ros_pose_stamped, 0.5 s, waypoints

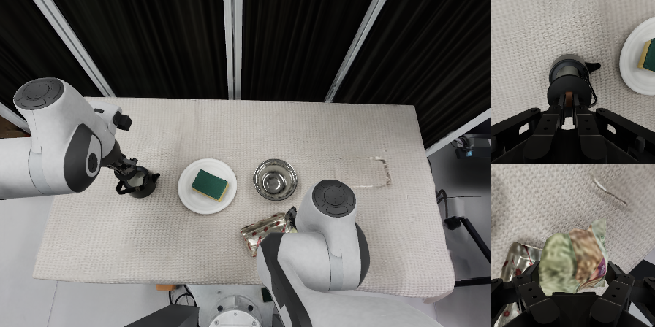R 345 -157 85, -6 -9 -99, -66 -75 11, 75. L 462 335 158, 0 0 -100, -15 -99 0, 8. Camera 238 19 849, 36 0 -93, 9 -100 3
right_pose: {position: {x: 0.3450, y: -0.1573, z: 0.0846}, orientation: {x: 0.934, y: -0.352, z: -0.013, w: 0.055}}
right_gripper: {position: 0.0749}
left_pose: {position: {x: 0.4616, y: 0.3350, z: 0.1584}, orientation: {x: -0.997, y: 0.074, z: 0.002, w: 0.000}}
left_gripper: {position: 0.0084}

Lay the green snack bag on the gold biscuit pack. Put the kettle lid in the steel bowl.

right_pose: {position: {x: 0.3622, y: -0.0646, z: 0.0823}, orientation: {x: 0.852, y: -0.520, z: -0.025, w: 0.045}}
right_gripper: {position: 0.0750}
left_pose: {position: {x: 0.4615, y: 0.3349, z: 0.1585}, orientation: {x: -0.997, y: 0.074, z: 0.002, w: 0.000}}
left_gripper: {position: 0.0000}
